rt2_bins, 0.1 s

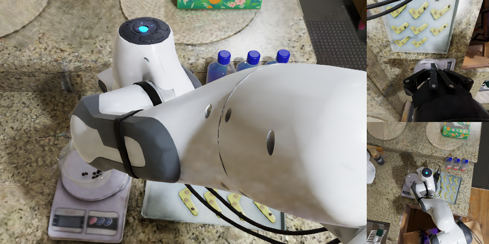R 516 96 116, 7 8 -99, -89 46 -3, 0. Camera 90 180 812, 55 -24 -80, -37 -93 2

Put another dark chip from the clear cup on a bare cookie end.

0 135 143 128 130 128 141 255
